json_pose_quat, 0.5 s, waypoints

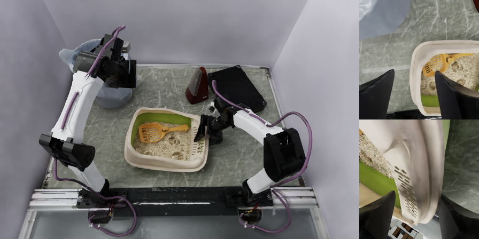R 229 -116 86, 4 53 -85, -8 -84 -53, 60. L 363 198 308, 58 -9 -81, -8 -100 5, 64. Camera -177 8 946, 52 -3 -86, -1 -100 2
{"right": {"position": [0.229, -0.116, 0.086], "rotation": [0.275, -0.960, 0.046, -0.007], "gripper": 0.060}, "left": {"position": [0.363, 0.198, 0.308], "rotation": [0.035, 0.950, -0.032, 0.309], "gripper": 0.064}}

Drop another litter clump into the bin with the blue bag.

{"right": {"position": [0.229, -0.115, 0.086], "rotation": [0.275, -0.960, 0.047, -0.006], "gripper": 0.021}, "left": {"position": [0.237, 0.080, 0.194], "rotation": [0.048, 0.993, -0.038, 0.099], "gripper": 0.065}}
